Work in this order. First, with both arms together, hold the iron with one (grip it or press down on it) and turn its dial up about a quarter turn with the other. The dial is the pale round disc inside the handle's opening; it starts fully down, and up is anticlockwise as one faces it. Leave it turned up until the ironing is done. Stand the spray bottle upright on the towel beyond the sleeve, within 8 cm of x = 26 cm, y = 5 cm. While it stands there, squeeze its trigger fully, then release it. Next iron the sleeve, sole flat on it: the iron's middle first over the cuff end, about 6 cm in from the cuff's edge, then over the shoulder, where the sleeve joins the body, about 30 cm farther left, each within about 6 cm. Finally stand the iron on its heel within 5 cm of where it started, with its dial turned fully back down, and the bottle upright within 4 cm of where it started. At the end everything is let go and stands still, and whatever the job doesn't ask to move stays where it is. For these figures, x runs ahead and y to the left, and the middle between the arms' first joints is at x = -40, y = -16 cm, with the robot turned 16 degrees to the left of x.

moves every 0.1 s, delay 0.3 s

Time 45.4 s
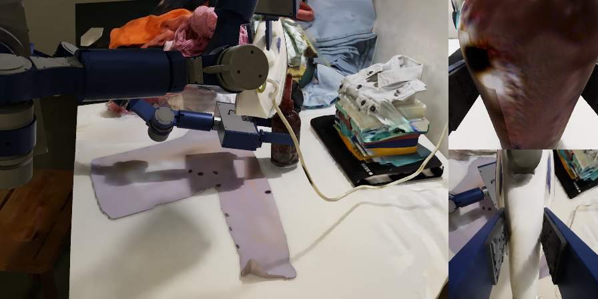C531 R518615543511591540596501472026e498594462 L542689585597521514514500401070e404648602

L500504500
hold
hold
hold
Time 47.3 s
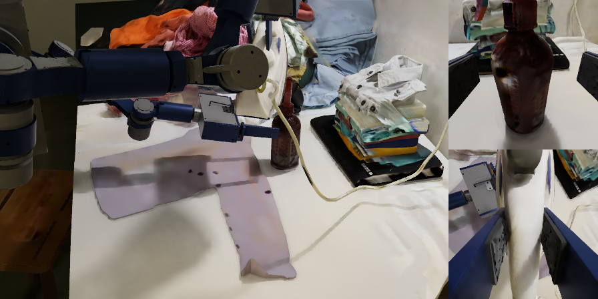C531 R518615543511591540596501472026e498594462 L529680582597522509509500400086e396648616

L503479509500512506500
L504478509500512506500
L502486506500507503500
L501494503
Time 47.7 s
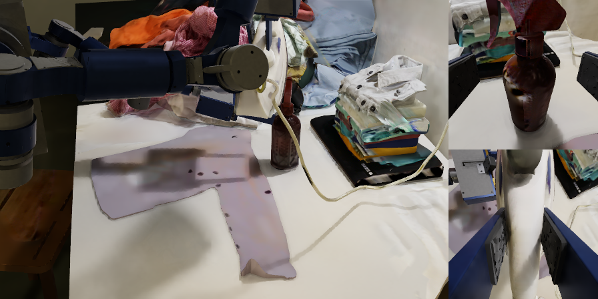C531 R518615543511591540596501472026e498594462 L530672586595531493493501400086e395639629

hold
hold
hold
hold
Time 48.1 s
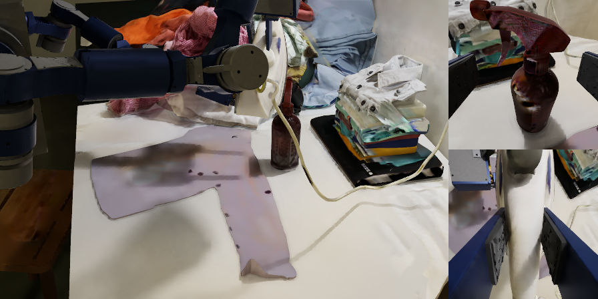C531 R518615543511591540596501472026e498594462 L531668588593534488487500401086e397632634

L505502499
L509503498
L510503498
L509502498500501500500
L508502498
L508502498
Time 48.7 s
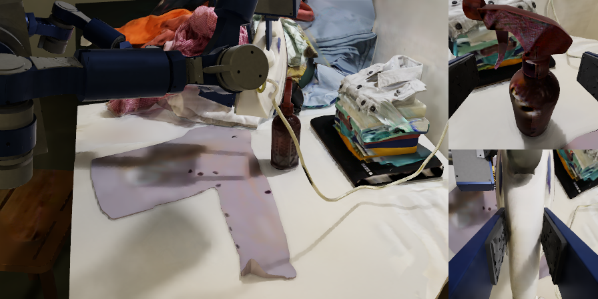C531 R518615543511591540596501472026e498594462 L534669588593534488487501401086e398632632

L507502498
L506502498
L505502498500501500500
L505501498
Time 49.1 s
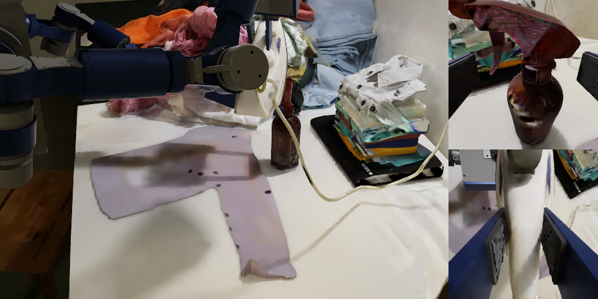C531 R518615543511591540596501472026e498594462 L537670587593534487486501401086e400632630

L505501499
L504501499
L504501499
L504501499
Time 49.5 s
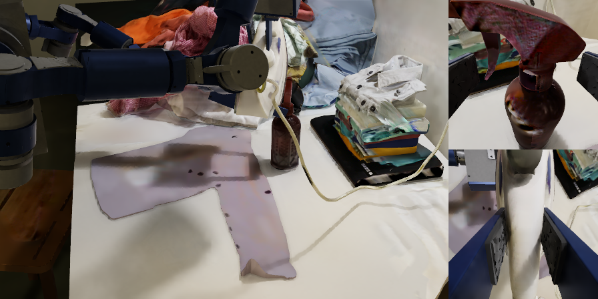C531 R518615543511591540596501472026e498594462 L539671586593534486485501401086e402633628

L504501499
L502501499
L501500499500501500490
L500500499500501500490
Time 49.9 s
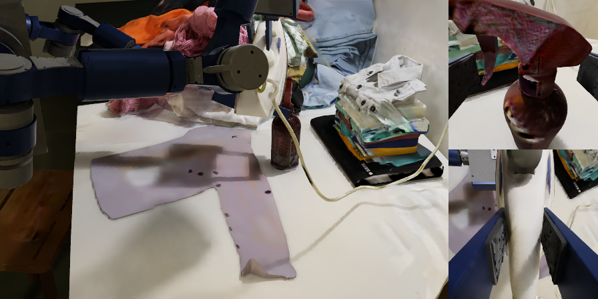C531 R518615543511591540596501472026e498594462 L540671586593534486485501401086e403633627

L500500498500500500486
L499500497500500500488
L499500497499500500494
L500500497499500500482
